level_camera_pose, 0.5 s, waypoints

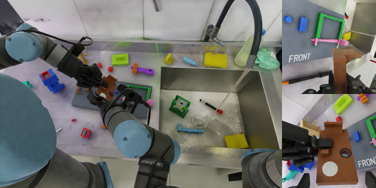R -158 586 296, -40 64 66, 71 67 -22, 87. L -173 597 365, 71 66 -22, 70 -71 12, 17. Camera 1020, -4 88 48, 100 4 0
R460647324460564566571567478087 L457649341571566478570429512017

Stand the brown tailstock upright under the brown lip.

R459648326460564566571567478087 L457649341571566478570429512000
